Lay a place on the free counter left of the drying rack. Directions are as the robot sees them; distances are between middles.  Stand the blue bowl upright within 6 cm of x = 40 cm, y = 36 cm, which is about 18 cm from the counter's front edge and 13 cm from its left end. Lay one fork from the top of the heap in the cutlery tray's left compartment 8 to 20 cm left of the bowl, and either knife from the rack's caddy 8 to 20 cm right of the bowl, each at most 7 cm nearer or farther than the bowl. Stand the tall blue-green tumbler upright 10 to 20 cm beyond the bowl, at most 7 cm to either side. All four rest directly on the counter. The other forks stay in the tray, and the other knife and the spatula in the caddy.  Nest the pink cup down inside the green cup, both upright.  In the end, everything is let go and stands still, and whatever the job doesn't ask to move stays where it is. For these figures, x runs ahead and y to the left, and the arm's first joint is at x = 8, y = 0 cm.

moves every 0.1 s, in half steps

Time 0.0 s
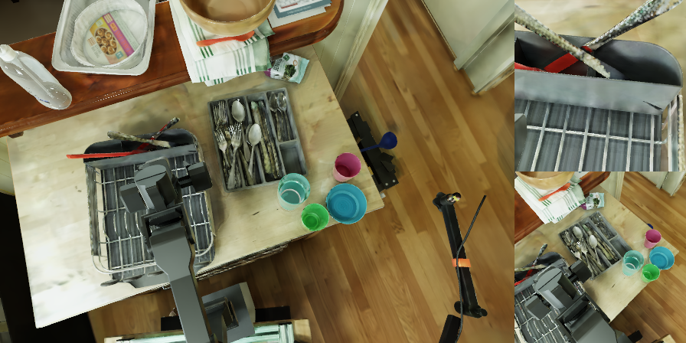C573 R453701313476564573595501531086

R499500502500500500460
R499502502500500500460
R501500503500500500468
R500500500500500500490
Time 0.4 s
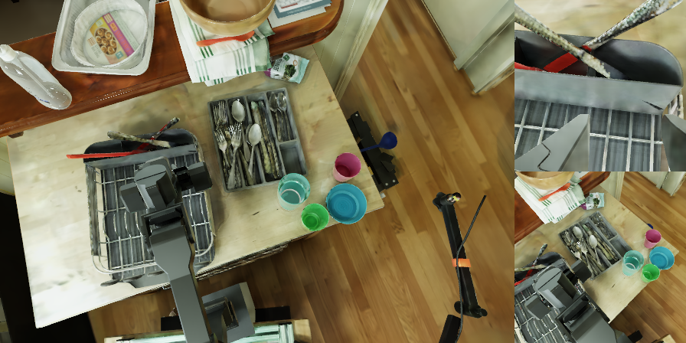C573 R453701313476564573595501531031

R500498500500500500508
hold
hold
hold
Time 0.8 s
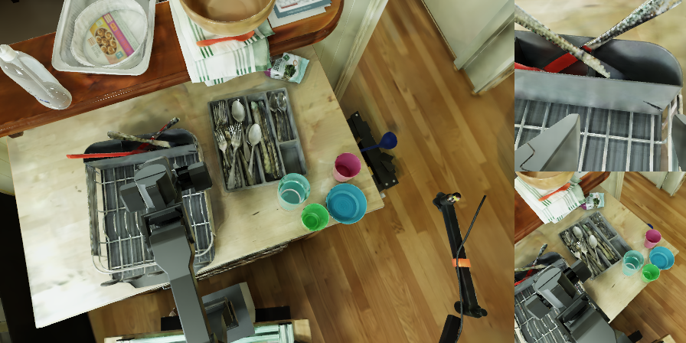C573 R453701313476564573595501531040

hold
R499502504501500503500
R498504512502504507500
R497510522504508512500
R495512534507510517500
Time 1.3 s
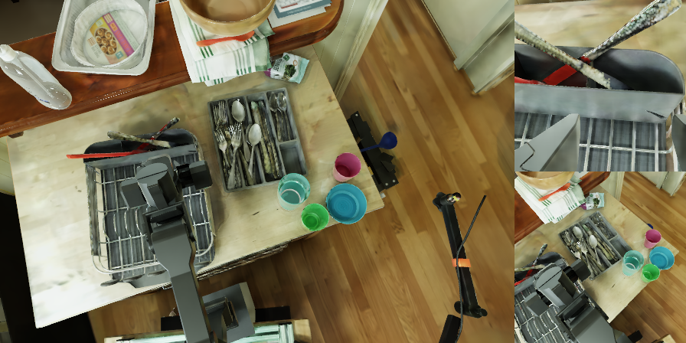C573 R453702315475562574596504528040

R494516542507512523500
R494518547507514528500
R496520547508514532500
R498522548510514533500
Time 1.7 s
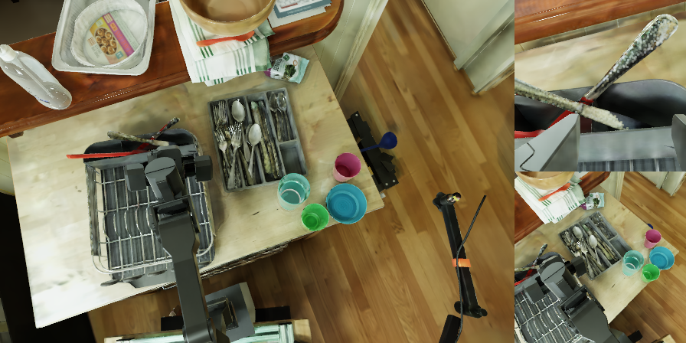C573 R452706325472551581595523519040

R499522546511514536500
R500520542512514538500
R507522536512514538500
R508522530510512537500
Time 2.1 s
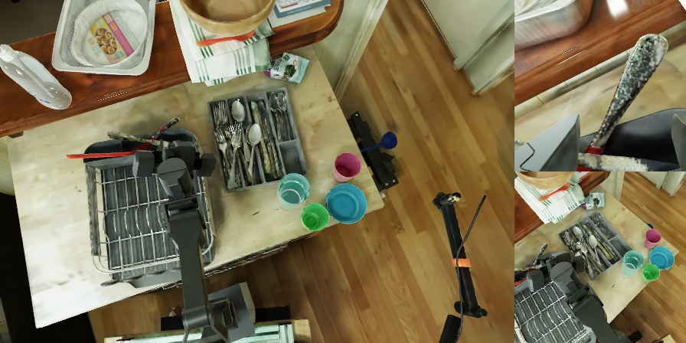C573 R452710334469536588588546512040

R509518524511508536500
R509516518510506533500
R511514510508506530500
R511512506508506526500
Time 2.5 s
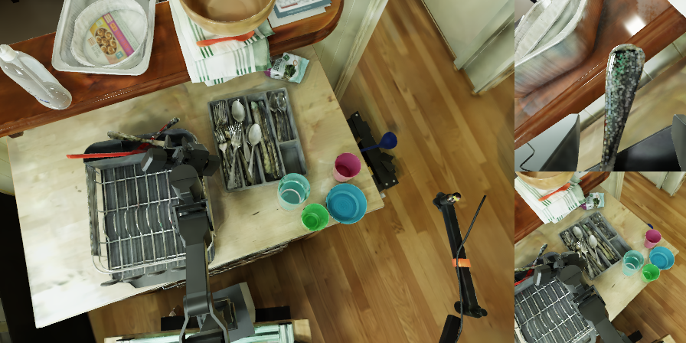C573 R455713337468523592576564511040

R508510503505502521500
R506508502504502514500
R504506499501500509500
R501502498
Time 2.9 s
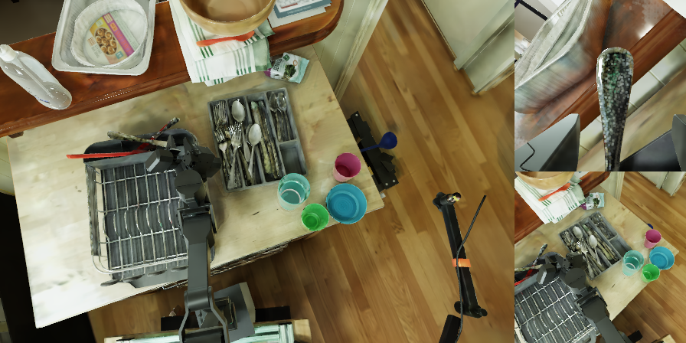C573 R455714337467517593571570512040

hold
hold
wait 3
R490502516
R475506548501494498500
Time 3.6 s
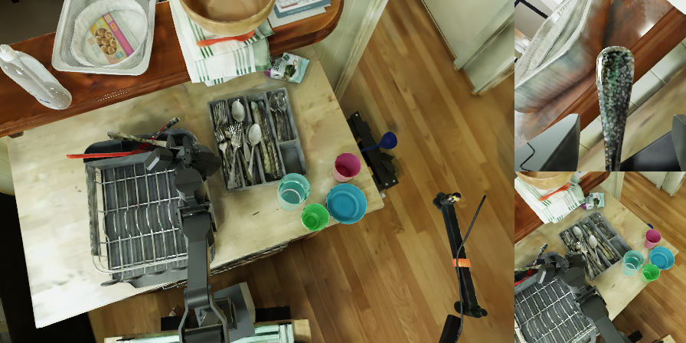C573 R454715340466518593570570512040

R460516573499488497500
R465516564499490497500
R483510530
R495502507
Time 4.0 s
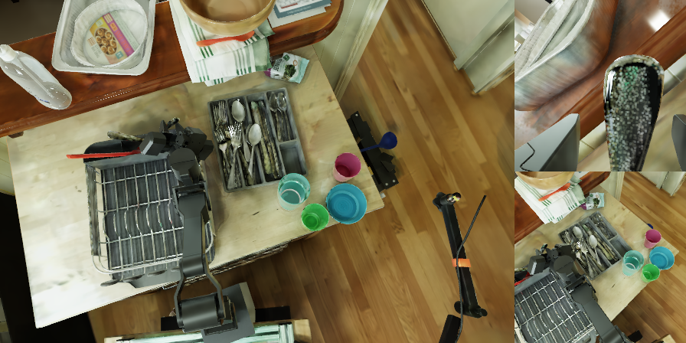C573 R449718349462519590570570515040

hold
hold
hold
R499502502500500500460
R499502504500500500460
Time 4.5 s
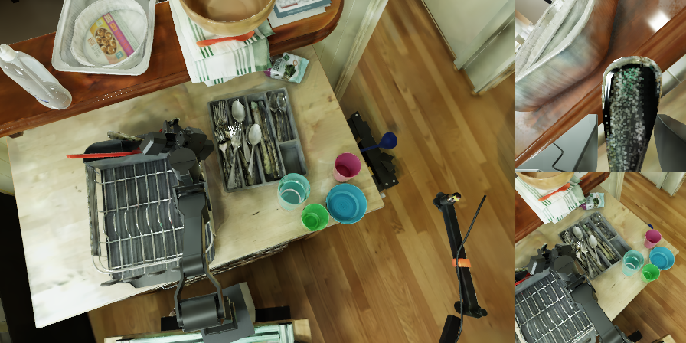C573 R449718349462519590570570515020

R499500502500500500476
R499500502500500500484
R500500500500500500484
R500500500500500500484
R504492501
R508482501
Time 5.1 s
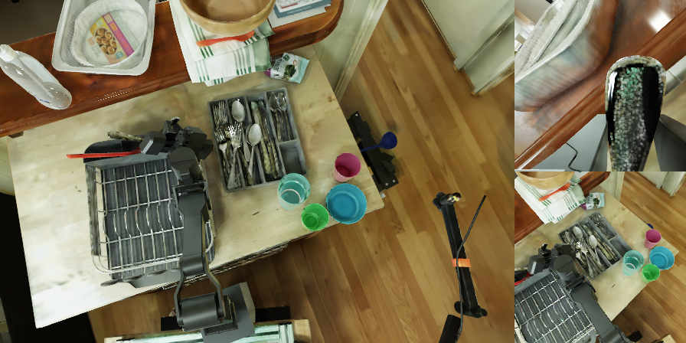C573 R449717350462519590570570515016

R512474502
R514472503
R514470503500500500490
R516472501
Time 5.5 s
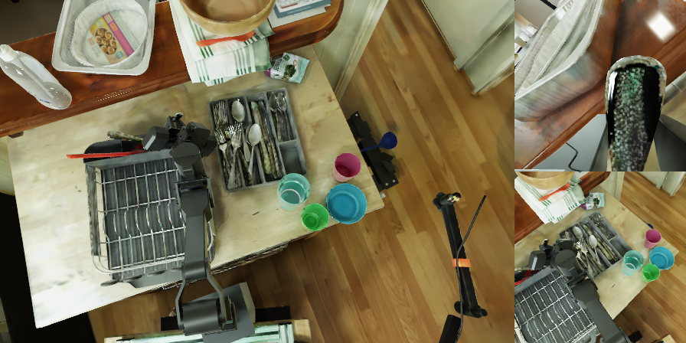C573 R452713350462520590570570514016

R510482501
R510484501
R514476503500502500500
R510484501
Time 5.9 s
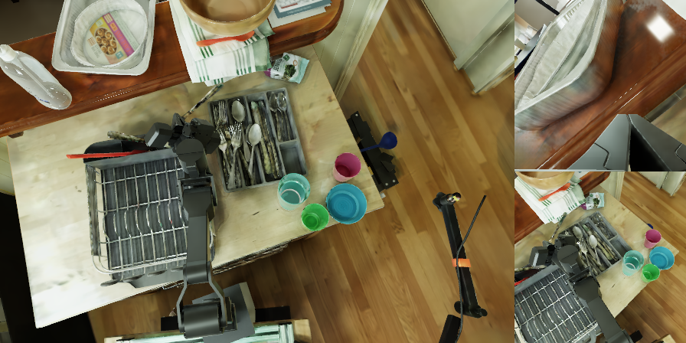C573 R455709351463520591570570514000

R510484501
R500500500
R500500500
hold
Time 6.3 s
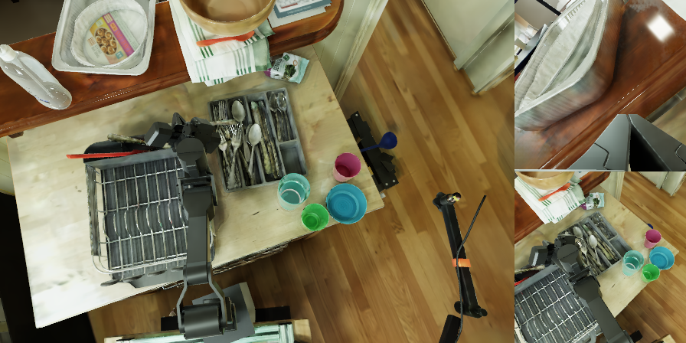C573 R455708351463520591570570514000

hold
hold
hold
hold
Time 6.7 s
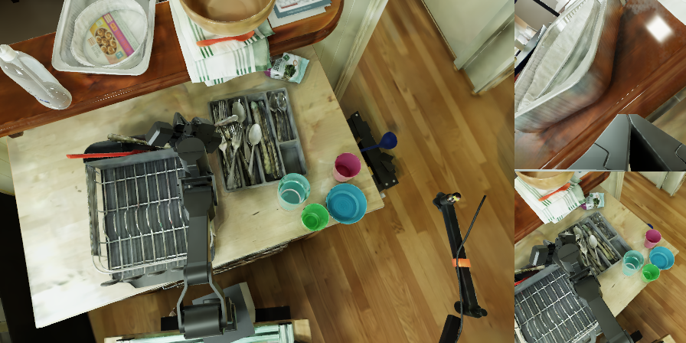C573 R455708351463520591570570513000

hold
hold
R501502503497502501500
R503508510493504502500
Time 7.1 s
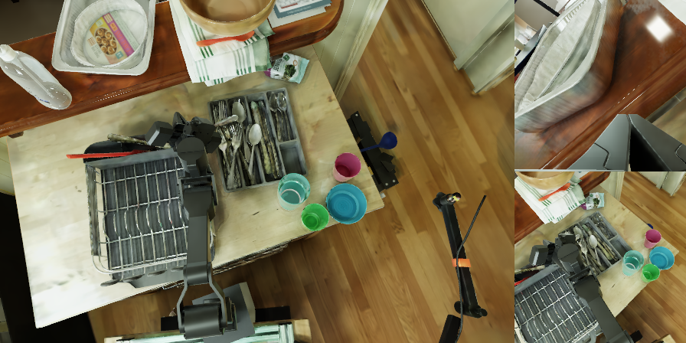C573 R455708351463520591570570513000

R505514521486506504500
R510524531479510505500
R517530538475514506500
R520538541470516507500
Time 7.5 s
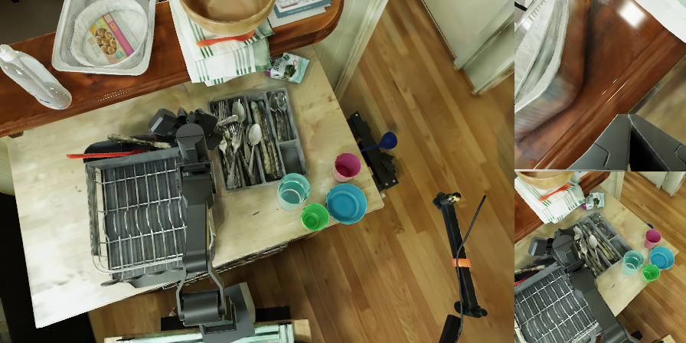C573 R457713357469533589568573497000

R524544542466520507500
R525552543461522508500
R529556540459526507500
R531558532459528507500
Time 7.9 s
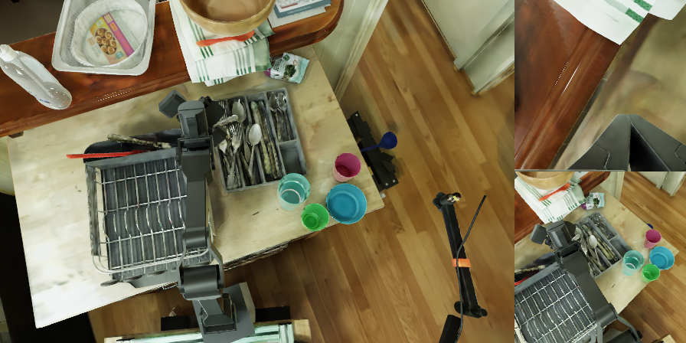C573 R463723365481554582562571467000

R533562526458528505500
R533560520459528503500
R534560512460530501500
R535556504462530500500
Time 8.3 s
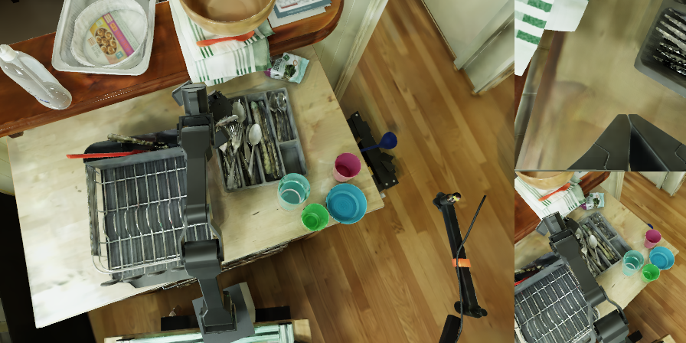C573 R469735368495575566551559437000

R533552497465528498500
R533550490467528497500
R530542487470526494500
R526538486472522495500
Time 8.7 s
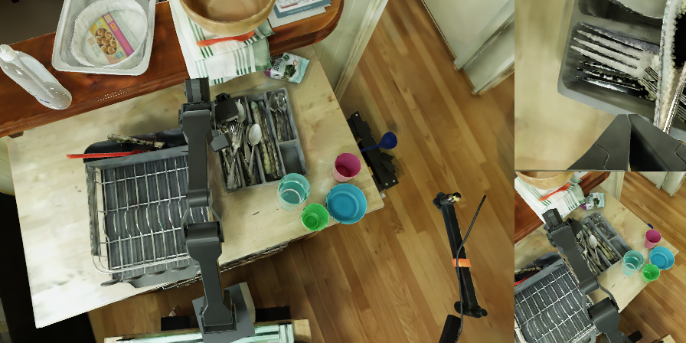C573 R475744366508588548539541418000

R524530485479518495500
R520522486482514496500
R515516488487510495500
R509510493492506497500
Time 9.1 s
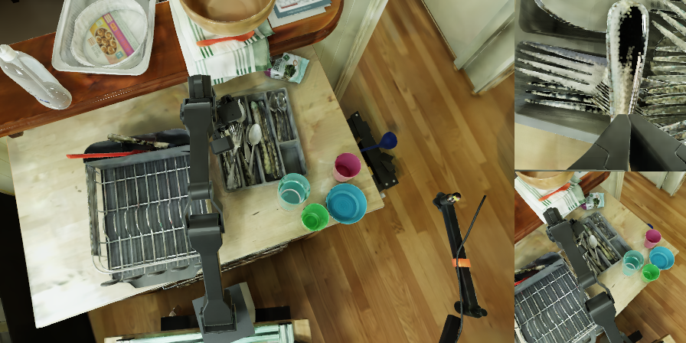C573 R479748363514592537533531411000

R503506497
hold
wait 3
R507504505500502500530
R510510508501502498530
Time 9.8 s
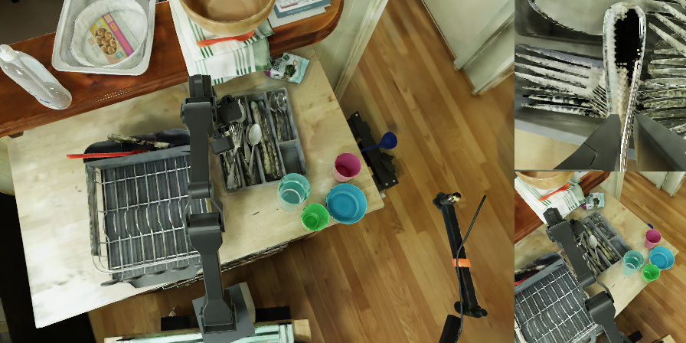C573 R480749364515592536532530410017

R514512509499502497523
R507508505
R505506504
R507508505
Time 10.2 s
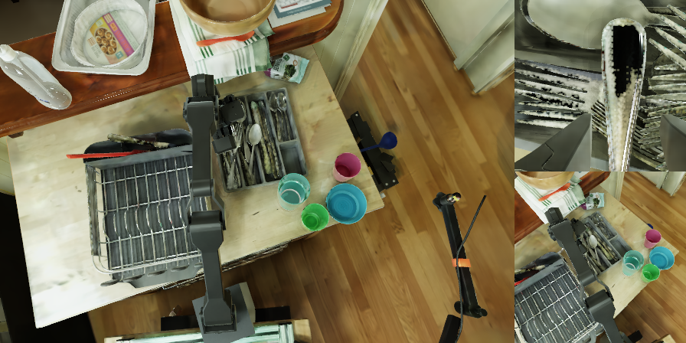C573 R481751365516592535531529410029

R509510505
R509510505
R505506504
R503506503501500498500
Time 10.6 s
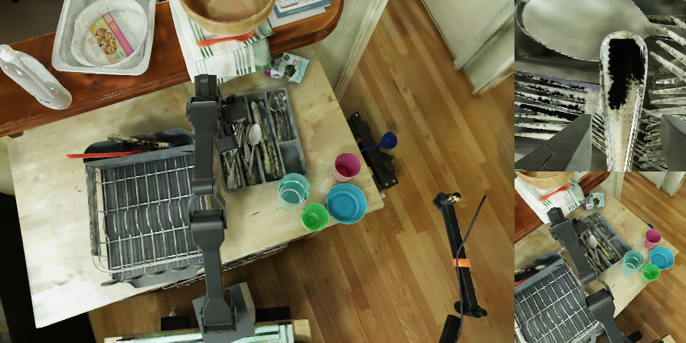C573 R483753366517592535531529410029

R503506503
R501510503
R503510503
R503510503
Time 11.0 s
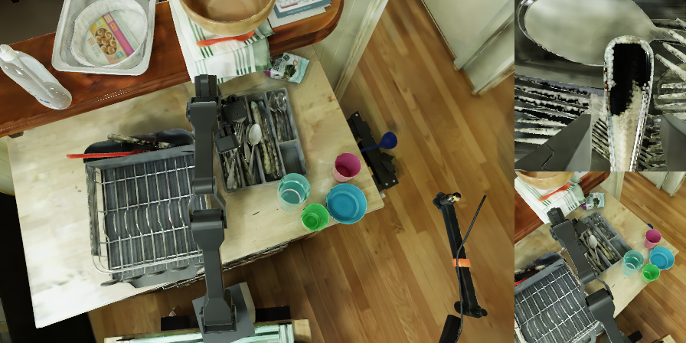C573 R483753366517592536531530410029

R504508501
R501510503501502498500
R501510503
R501512503
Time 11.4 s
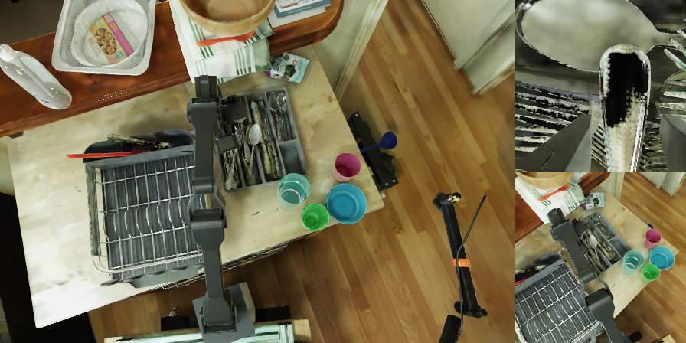C573 R483755367519591537532530410029

R502508501
R502508501
R499510502
R500510500
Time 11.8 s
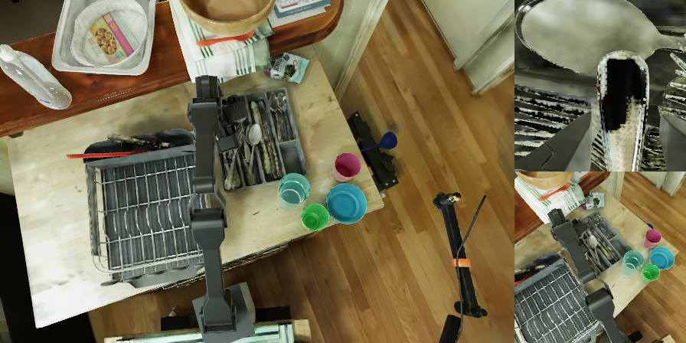C573 R484755368519591537531530410029

R502508501
R501506498498500499471
R501504498498500499471
R501506498498500499482
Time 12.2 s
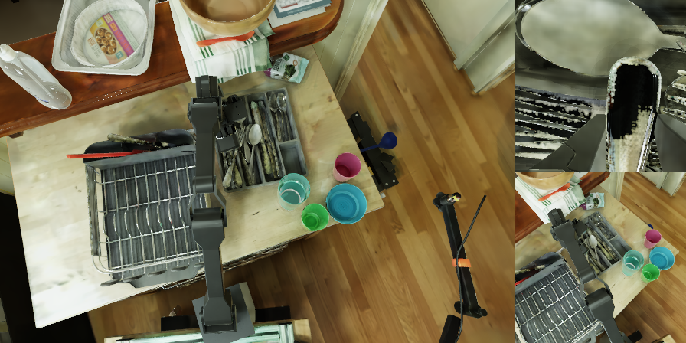C573 R484756368519591537531530410018

R501506498498500499483
R501504498498500499483
R501504498498500499483
hold
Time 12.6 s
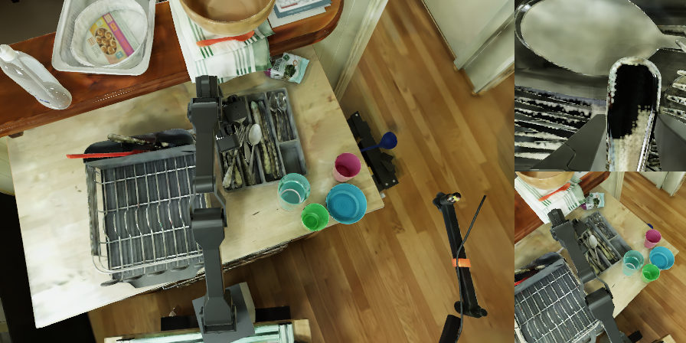C573 R484756368519591537531530410018

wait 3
R495482502506500502490
R484426509517498506490
R473356510533494509490
R460286505550492513490
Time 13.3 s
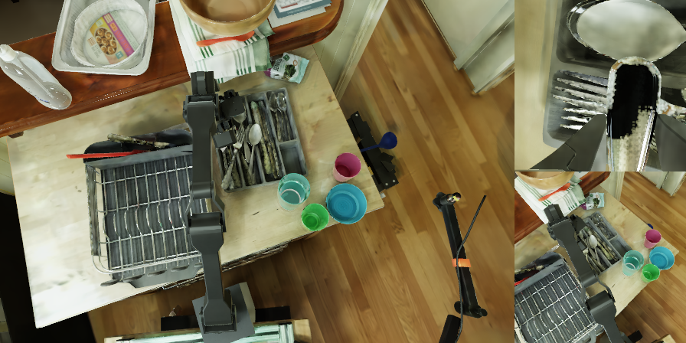C573 R481745369516588544532537413017

R458250487558490516490
R459246465558488516490
R463266447554488515490
R471310443544488513490
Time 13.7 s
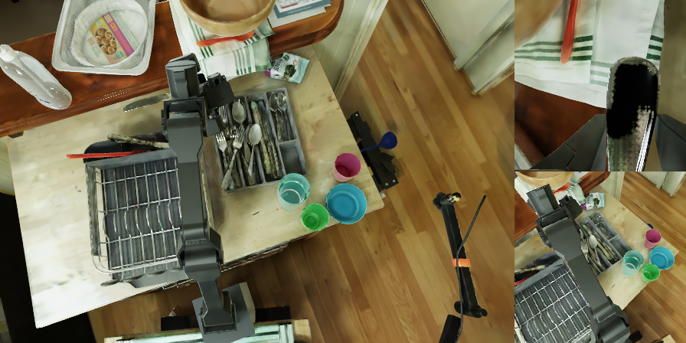C573 R472693363502564577532573439017

R481378457529492508490
R493446478513496505490
R500482494
R501492498
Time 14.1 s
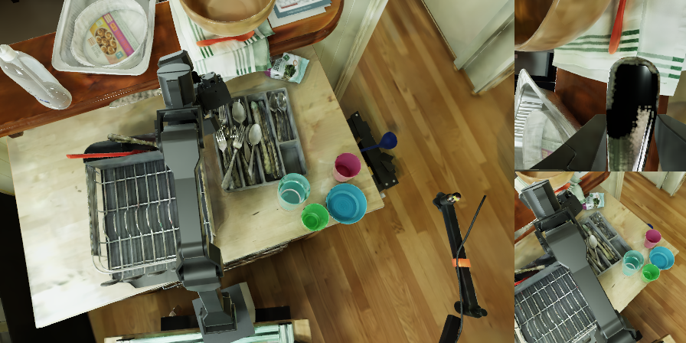C573 R471684360499557582531578446017

R501490498
R501488498
R501488498
R501494498
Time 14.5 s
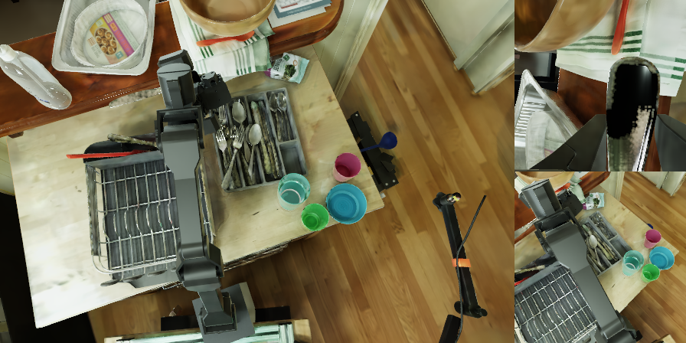C573 R471683360499557582531579447017

R501496498
R498496499
hold
hold
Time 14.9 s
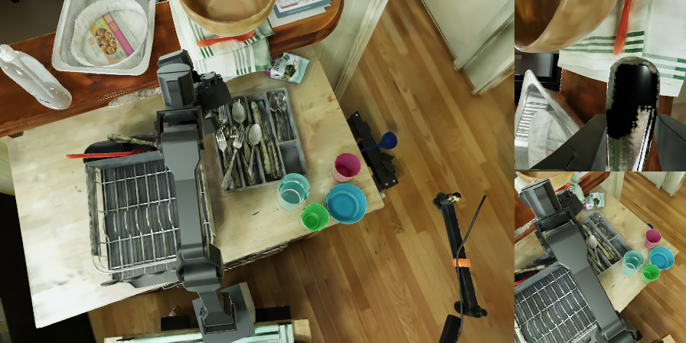C573 R471682360499556583531579447017

hold
R498502499499500497490
R491502497498496495490
R480506495498492493490
R468508493498486489490
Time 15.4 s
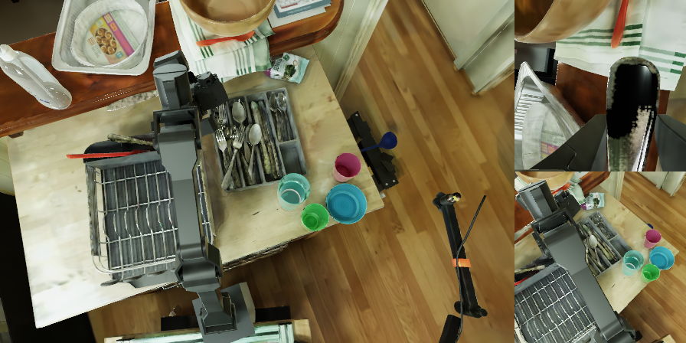C573 R469683359498557582534578447017

R460514488495480483490
R448514484495476479490
R441518482494472475490
R432520476495468473490
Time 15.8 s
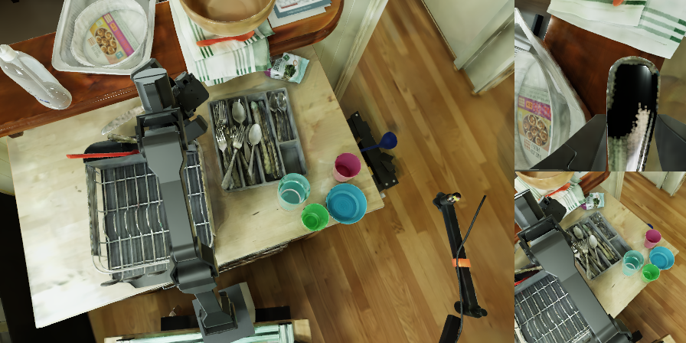C573 R457686356491561579555569453017

R427524473493462470490
R423528467495458466490
R417526458495454465490
R413528453496452463490
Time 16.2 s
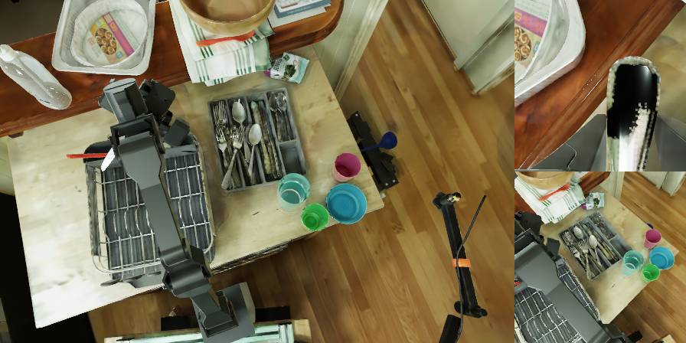C573 R441691348482567572581552471017

R411528446499448461490
R411530439499444460490
R411532433499440460490
R411532427500438458490
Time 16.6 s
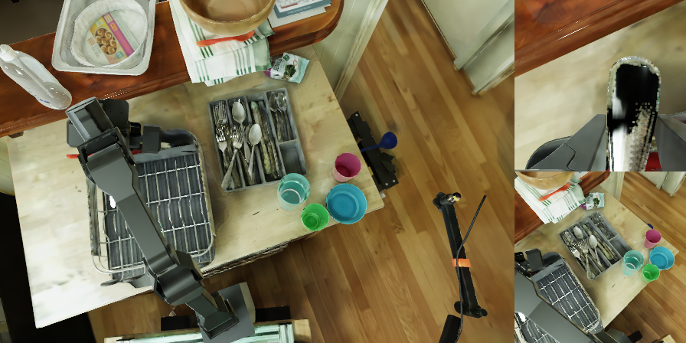C573 R425696338475573564595531502017

R413532421502436456490
R417532416504432457490
R421532409506428458490
R427532405506428458490
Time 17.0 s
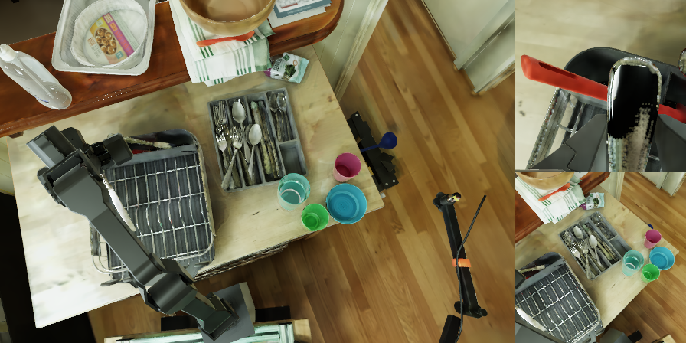C573 R406703319469581550585500553017

R433530400508426458490
R439530396509424461490
R446530394511422463490
R453528393511422463490
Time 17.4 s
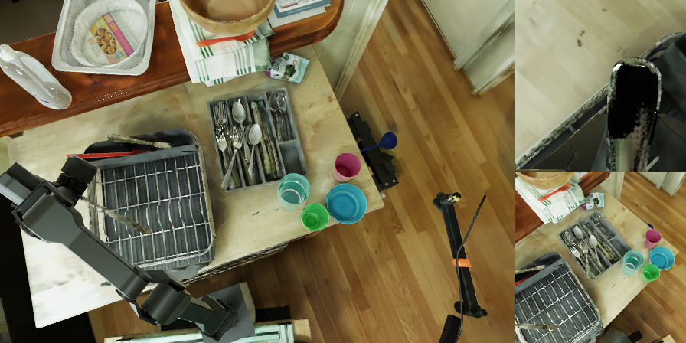C573 R396708300467586539549480585017

R459526393511422463490
R467526393512422466490
R473526395513424469490
R480524398512424470490
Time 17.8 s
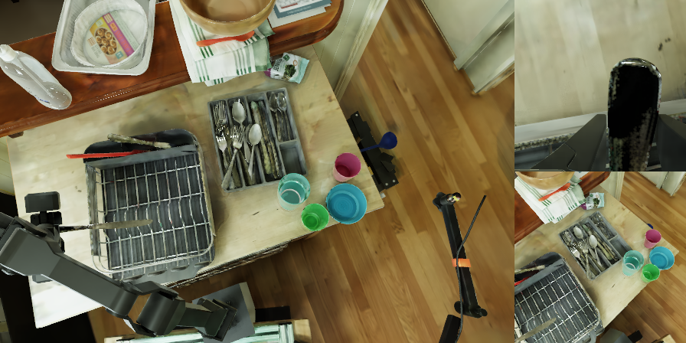C573 R388713276470592526485469594017

R488520401512424472490
R493520404512428472490
R497520410511430474490
R502518414510432476490
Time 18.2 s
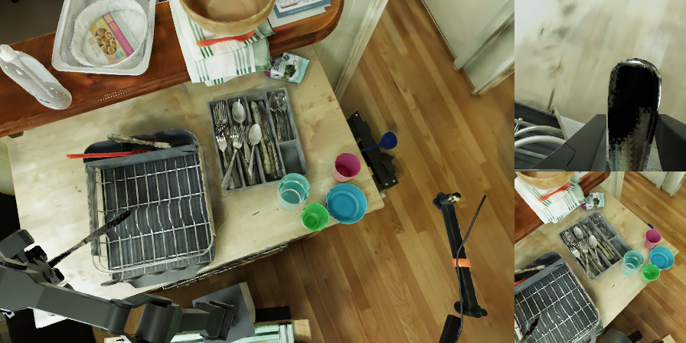C573 R386717257476595518437470572017

R506518422512434479490
R509514425510438482490
R511514432508442482490
R513512439508448484490
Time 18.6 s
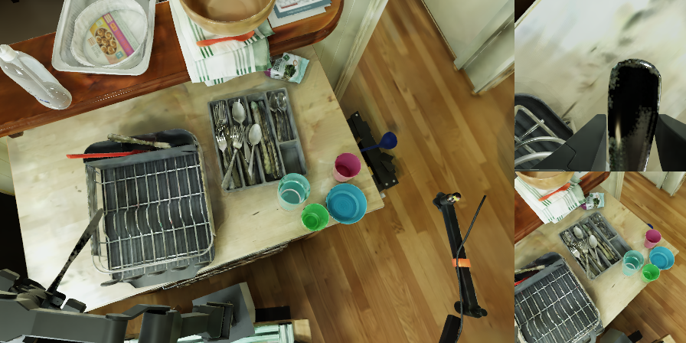C573 R388720243481597514410477537017

R513510445507452486490
R513508451506458487490
R514506460506462489490
R511506468505468491490
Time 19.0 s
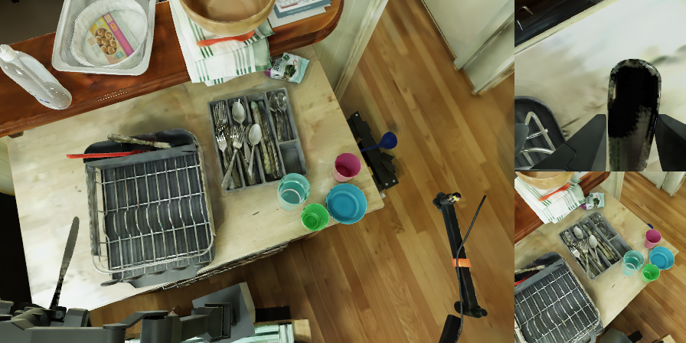C573 R390721233485598513402483509017

R509504475505476493490
R506504483502484494490
R506502489501490496490
R503502497
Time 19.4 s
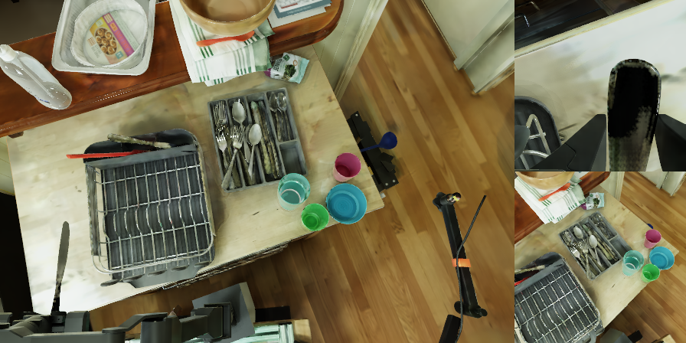C573 R391722230486598512401486499017

hold
hold
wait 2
R497530501501496492490
R497602503497488472490
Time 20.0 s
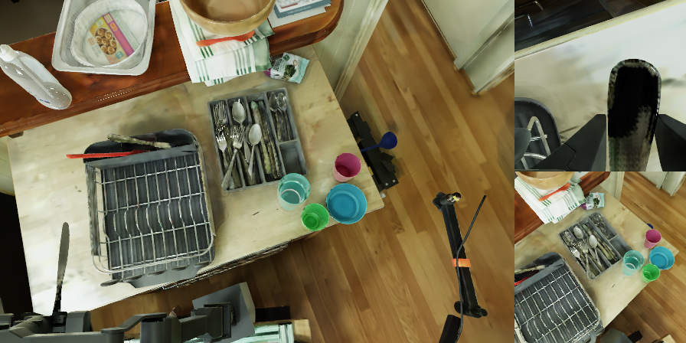C573 R391726230490599512400491496017

R511680506493480447490
R534718505486476436490
R558700503484478442490
R553634499487486459490
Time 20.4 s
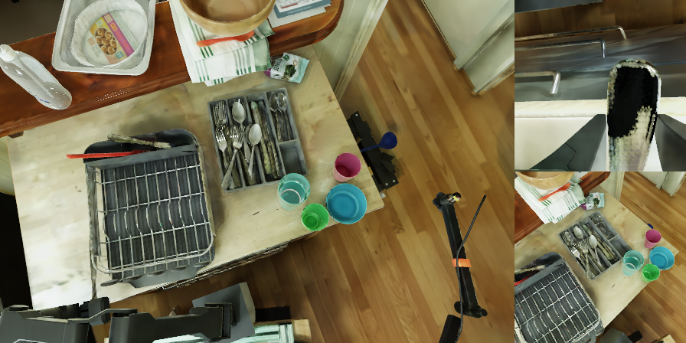C573 R397761231524597505405525482017

R526556498493494483490
R504508499
hold
hold
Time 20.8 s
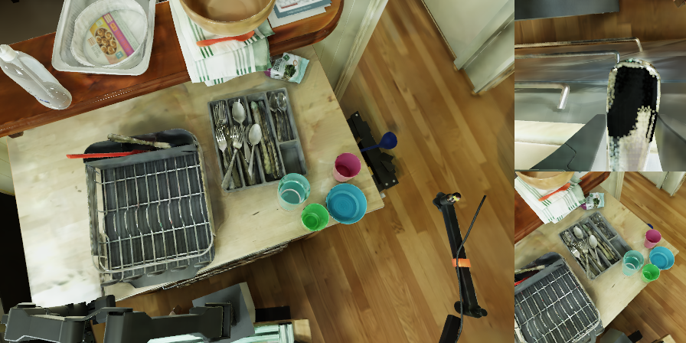C573 R401768231531595503407531479017

hold
R500502500500500500517
R500504500500500500517
R500500500500500500516
R500494500
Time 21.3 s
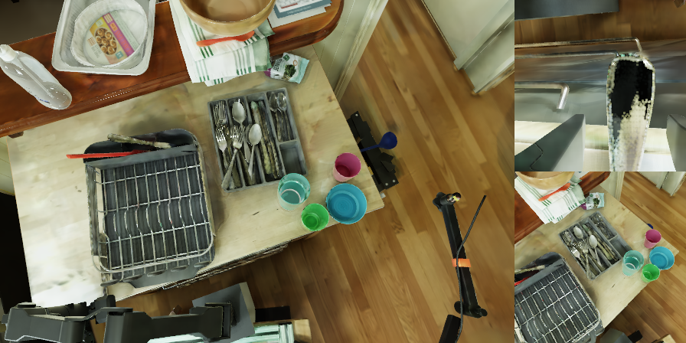C573 R401768231531595503407531479034

R498484499
R496476499
R496472499500500500490
R496472501500500500490
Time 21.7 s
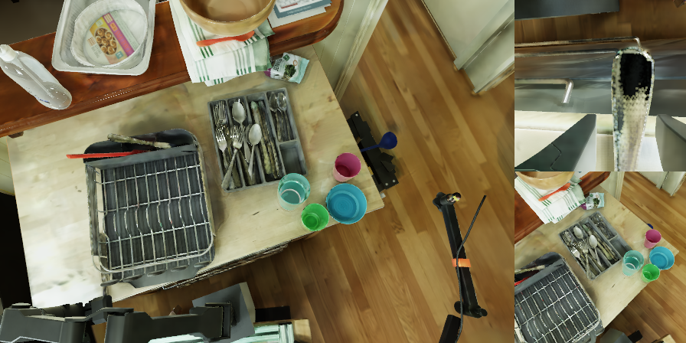C573 R400763231531595503407531479023

R497484501
R498496499
R500500500
hold
R483468500498514512500
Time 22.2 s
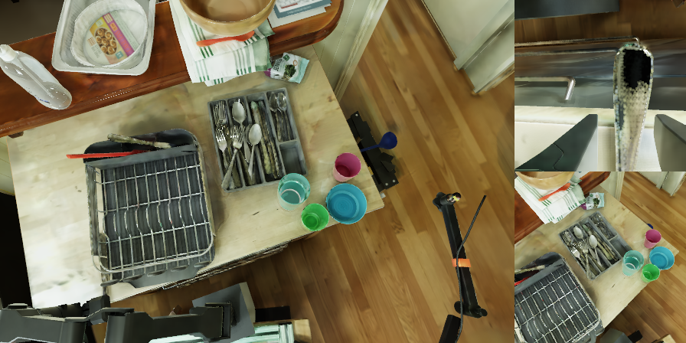C573 R400762231531595503407531479024

R450388497488544540500
R435316499476568562500
R455330501477558553500
R484416503487528525500
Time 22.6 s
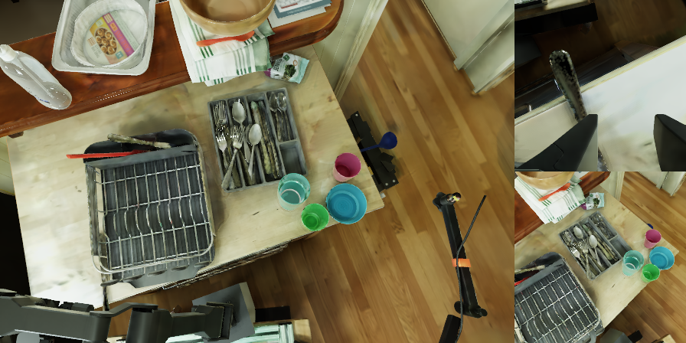C573 R390733231496599486401498515024

R498482499496506505500
hold
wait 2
R500502506500502500500
R500502525500514500500
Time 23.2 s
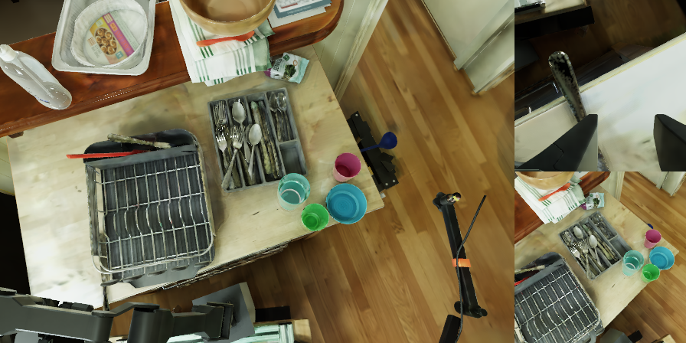C573 R390732232495599486401498517024

R501500553501530498500
R502498579499546497500
R507498602498560499500
R517500622498572499500
